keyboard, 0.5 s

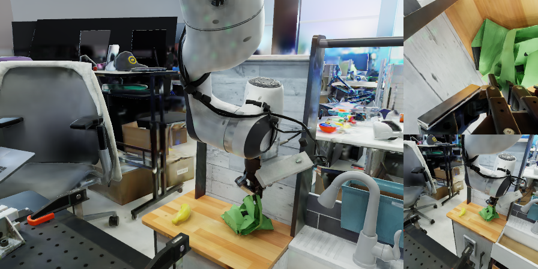R 153 365 726, 7 93 37, -90 22 -38, 9. Camera 460, 0 26 97, 100 0 0

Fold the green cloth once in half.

> x9
